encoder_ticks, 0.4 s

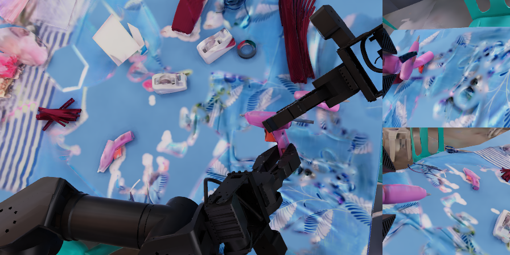R joints -80 -25 64 -58 -72 84 50, 480 -10 213, -29 73 -61, 51 -42 -75, 58. L joints -78 43 -97 -134 -54 23 -67, 418 -29 188, 62 -39 -68, 0 87 -50, 26. Camera 310 2 852, 23 25 -94, 5 -97 -24
1137,1769,2780,1386,1230,3003,2619,58,1157,2535,949,520,1439,2305,1289,26

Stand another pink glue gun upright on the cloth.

1143,1774,2778,1388,1219,3001,2598,20,1156,2535,949,520,1440,2304,1289,13
